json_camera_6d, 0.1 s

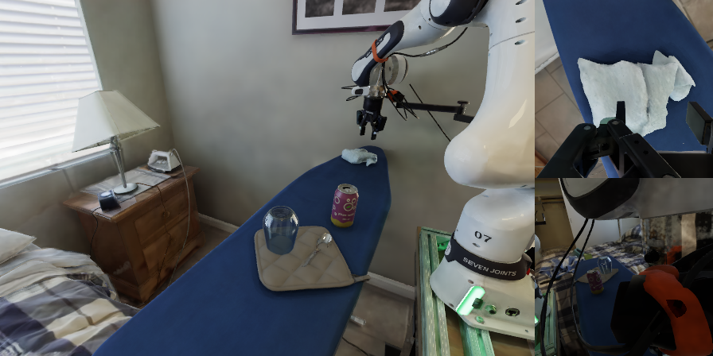R 430 -181 1107, 3 88 48, 43 42 -80, 60. Camera 435, -2 -90 -43
{"arm": {"position": [0.430, -0.181, 1.107], "rotation": [0.903, -0.230, 0.362, 0.428, 0.419, -0.801], "gripper": 0.060}}

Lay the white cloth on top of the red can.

{"arm": {"position": [0.406, -0.186, 1.105], "rotation": [0.885, -0.211, 0.415, 0.465, 0.427, -0.776], "gripper": 0.060}}
